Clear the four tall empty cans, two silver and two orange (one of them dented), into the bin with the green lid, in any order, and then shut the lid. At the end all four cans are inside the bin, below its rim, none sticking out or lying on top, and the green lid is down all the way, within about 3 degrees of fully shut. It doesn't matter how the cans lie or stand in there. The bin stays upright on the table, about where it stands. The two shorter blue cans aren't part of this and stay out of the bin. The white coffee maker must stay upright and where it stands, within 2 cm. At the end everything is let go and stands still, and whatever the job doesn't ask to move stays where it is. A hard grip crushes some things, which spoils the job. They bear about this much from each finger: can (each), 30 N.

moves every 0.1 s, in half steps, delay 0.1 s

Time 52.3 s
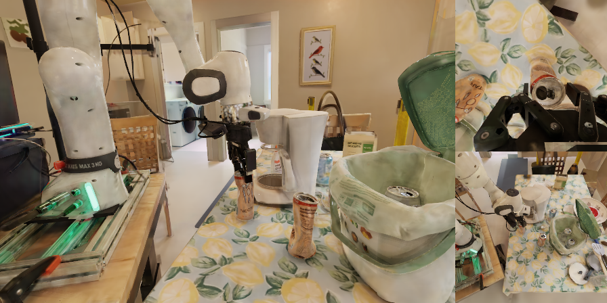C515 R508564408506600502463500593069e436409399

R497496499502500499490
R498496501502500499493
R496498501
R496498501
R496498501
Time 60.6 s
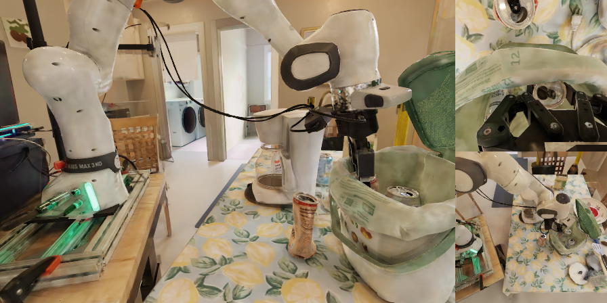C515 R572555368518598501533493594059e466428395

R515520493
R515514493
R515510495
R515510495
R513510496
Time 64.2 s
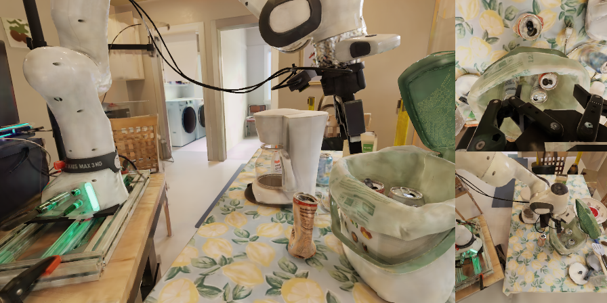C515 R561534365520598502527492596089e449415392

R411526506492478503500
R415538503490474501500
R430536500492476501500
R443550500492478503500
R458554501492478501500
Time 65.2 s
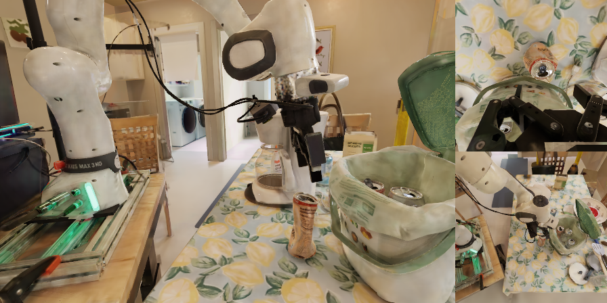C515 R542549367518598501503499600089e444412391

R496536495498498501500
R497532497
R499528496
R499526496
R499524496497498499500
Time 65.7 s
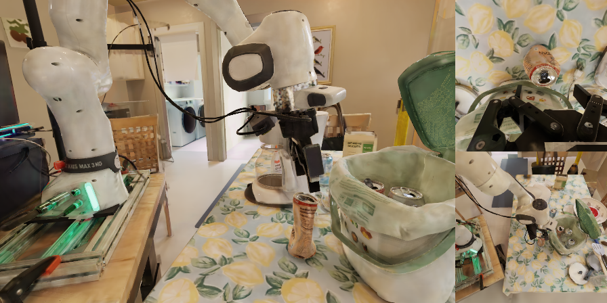C515 R541554367517599500502499600089e448414392

R499524496
R499518496
R499512496
R499508496
R501506497
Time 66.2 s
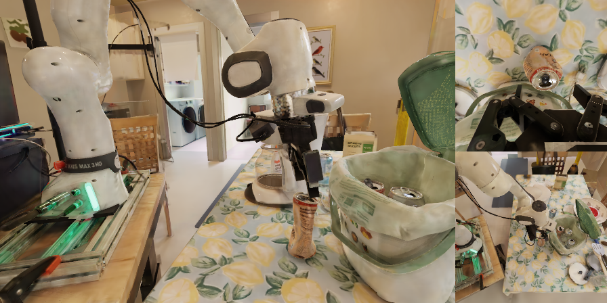C515 R541557367517598500501500600089e450415392

R501504497
R499506498
R499504498
R499504498
hold
hold
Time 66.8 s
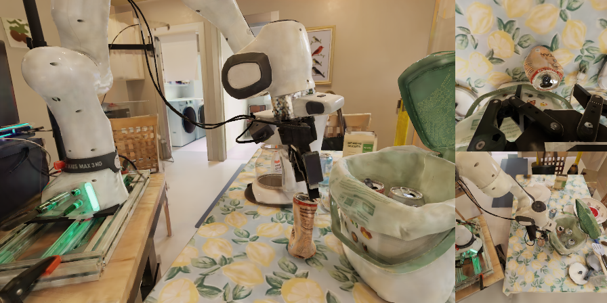C515 R541558366518598500501500600089e450416392

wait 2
R498516501
R496532501
R496540501
R496542499
R499534498
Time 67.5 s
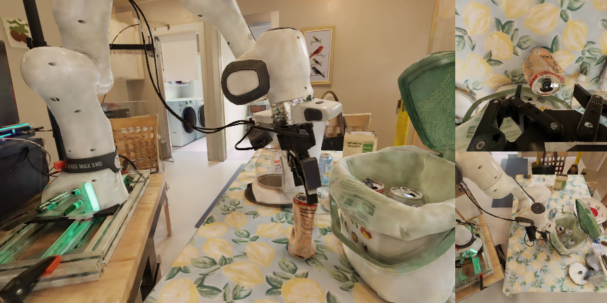C515 R540561367518598500501500600089e452417391

R501524497
R504512499500500500489
R506504500500500500489
R508500499502500499492
R508498499
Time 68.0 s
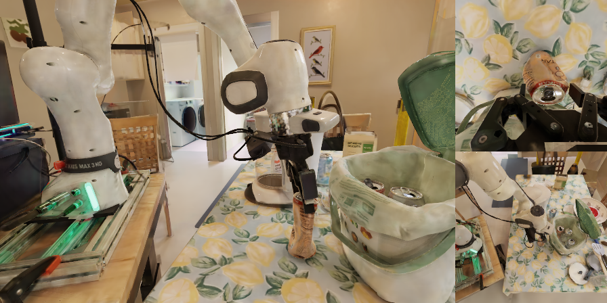C515 R539565367517598500501500600077e455419391

R508498499
R508498497
R506498500
R504500501
hold
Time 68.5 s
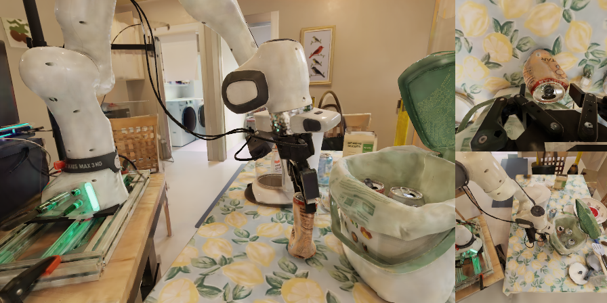C515 R540565366518598500501500600077e455419391

hold
R498502501501500502490
R498502501501500502490
R498500501501500502493
hold
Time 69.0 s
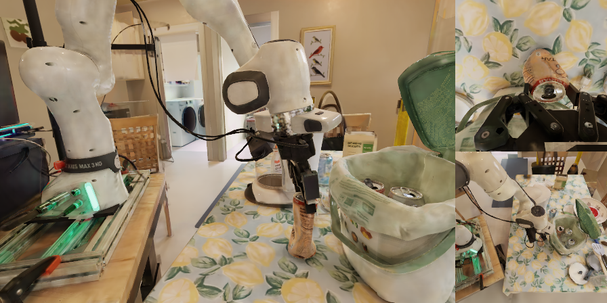C515 R541565366518598500501500600067e456419391

hold
hold
hold
hold
hold
hold
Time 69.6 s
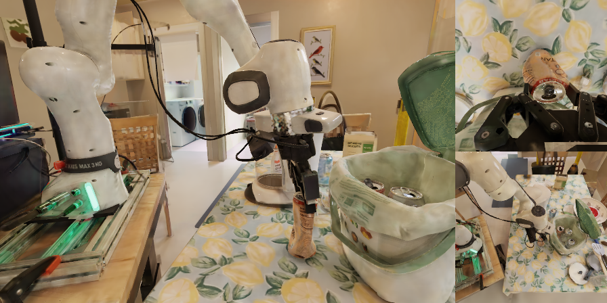C515 R540565367517598500501499600067e456419391

R497482499
R497464497
R494430496
R491400497
R484366497
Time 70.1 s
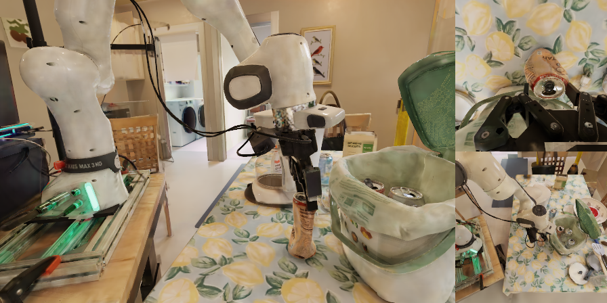C515 R541562365517599500500500600067e452417391

R478344497501504496500
R473334496501506496500
R469332496502508493500
R471336495502508493500
R477340493502510493500
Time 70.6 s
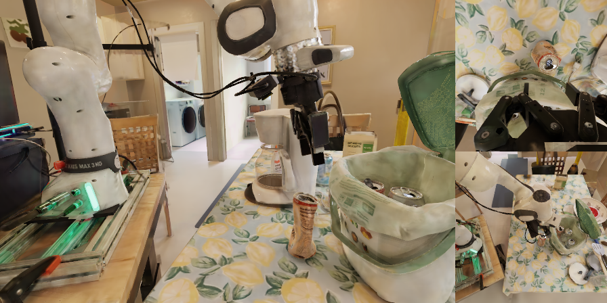C515 R541534361519598499501500600067e434409389

R498346488500510494500
R519350481500510494500
R547384476499508496500
R565416472497508497500
R570450475497508499500
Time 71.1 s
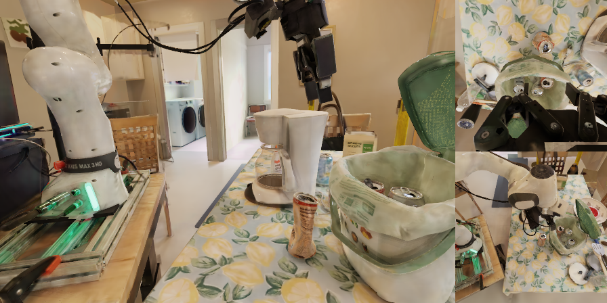C515 R543506358523597500505499600067e419405386

R584480479498508501500
R597500481498508501500
R587510484498506501500
R591516482
R589518483
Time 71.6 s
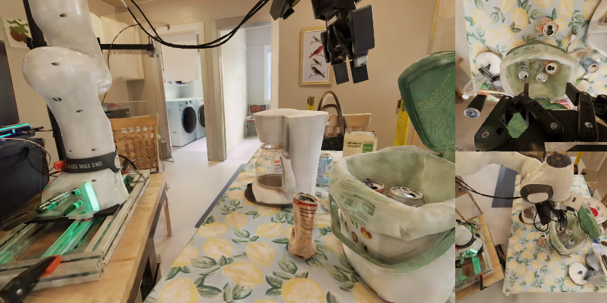C515 R556500354524597498508500600067e429407387

R585516482500502500500
R565512485
R556510486
R549508488
R547506491
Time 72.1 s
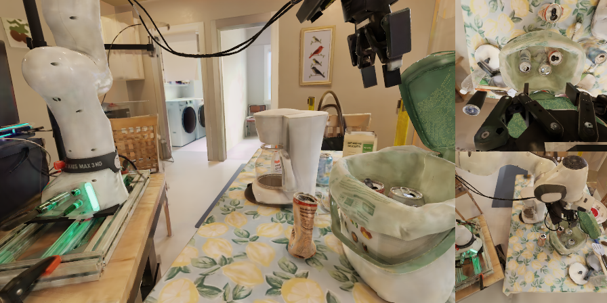C515 R567502351524597498510500600067e440411388

R544506492
R538508494
R534508495
R532508496
R531508498
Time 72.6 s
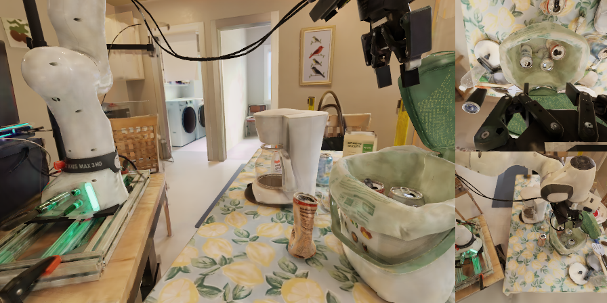C515 R572503350524597497510500600067e446413389

R531508498
R525506500
R520506502
R514506504
R512506504
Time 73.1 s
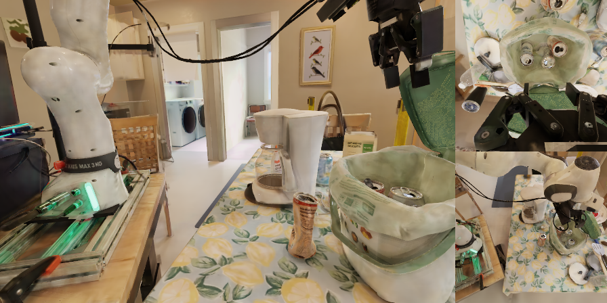C515 R575503349524597497510500600067e449415389

R510504505
R510504505
R509504503
R507504502
R504502501
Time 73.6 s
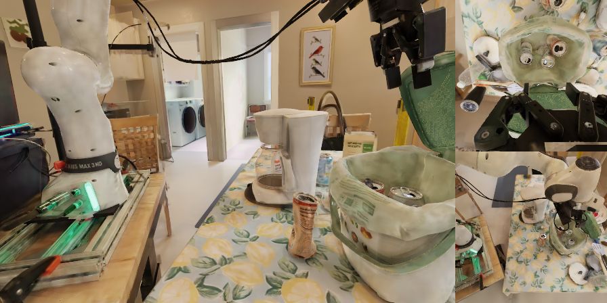C515 R576503349524597498509500600067e450415389

R503500501
hold
hold
hold
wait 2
R484516508500500500521
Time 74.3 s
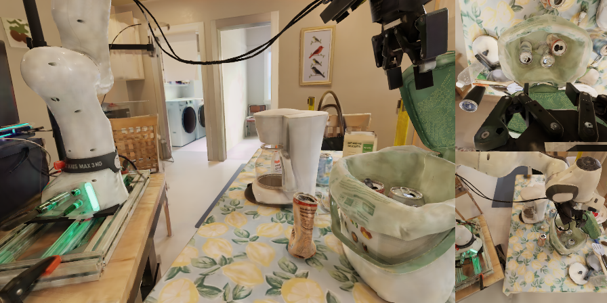C515 R577504349524597498509500600067e450416389

R469534514500500500521
R451554523501498502518
R437564527500496500508
R447548524
R441544526
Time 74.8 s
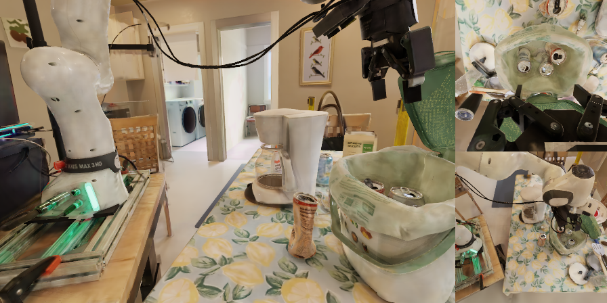C515 R572512351521598499508499600089e449415389

R435546528497494497500
R443534525497496497500
R437540527497494497500
R433544526497494497500
R442536521495494497500
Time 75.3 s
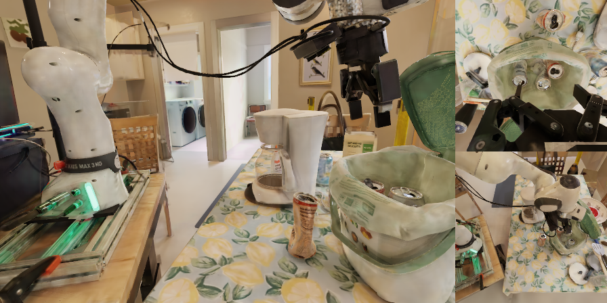C515 R563521355520598501507498600089e446413389

R436542523495494497500
R432546525495492497500
R444536521495494497500
R440542524495492497500
R439548526497492497500
